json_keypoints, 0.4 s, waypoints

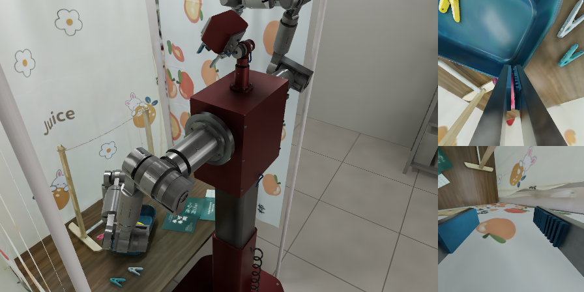R 385 -357 633, 57 2 -82, 82 -3 57, 74. L 393 280 108, 11 7 -99, -77 64 -5, 3. Camera -437 756 1142, 46 -68 -58, -83 -56 0
{"right": {"points": [316.5, -358.7, 731.3, 345.9, -355.2, 605.9, 423.3, -358.2, 659.1]}, "left": {"points": [379.4, 272.5, 227.4, 384.3, 287.8, 107.9, 402.1, 273.0, 109.0]}}

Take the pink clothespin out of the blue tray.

{"right": {"points": [316.7, -358.8, 731.4, 345.9, -355.3, 606.0, 423.3, -358.2, 659.1]}, "left": {"points": [369.4, 317.8, 226.9, 367.7, 340.2, 108.6, 376.6, 322.4, 106.8]}}
